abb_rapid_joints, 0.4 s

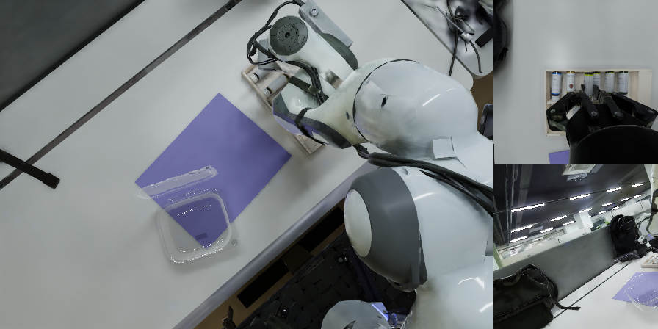R joints -38 43 7 -108 -46 152 -83, 535 -356 45, -2 -31 -95, -100 1 2, 21. Camera 361 1 1001, 9 -8 -99, -66 -75 0
MoveAbsJ [-38.2,43.3,7.1,-108.0,-45.5,152.1,-83.1], vmax, fine, tool0;
g_MoveTo 21.4;

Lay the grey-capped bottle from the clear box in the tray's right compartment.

MoveAbsJ [-44.0,48.2,12.0,-102.9,-40.5,151.2,-91.1], vmax, fine, tool0;
g_MoveTo 36.4;
